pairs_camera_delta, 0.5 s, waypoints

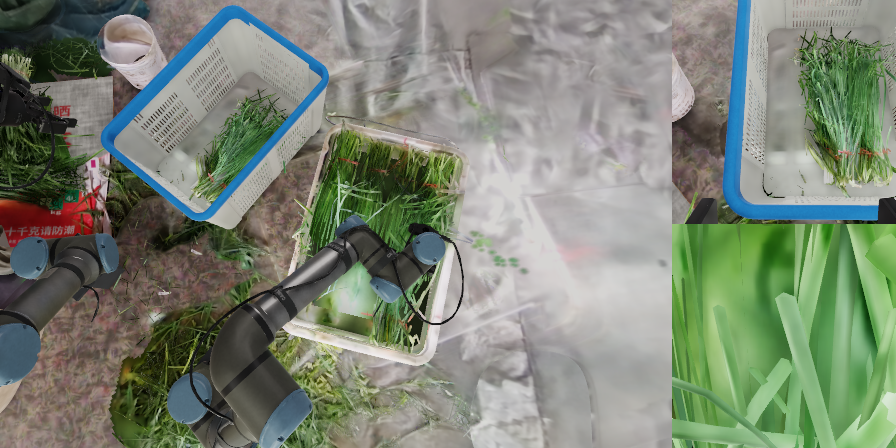R 213 125 1238, 0 22 98, 93 36 -8, 88. L -672 -274 994, 28 -19 94, 79 60 -11, 87. Camera 1537, 0 -22 -98

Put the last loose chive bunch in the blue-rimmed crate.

R: position x=+0 y=+1 z=+8 rotation rx=-0.1 ry=-0.1 rz=+0.0
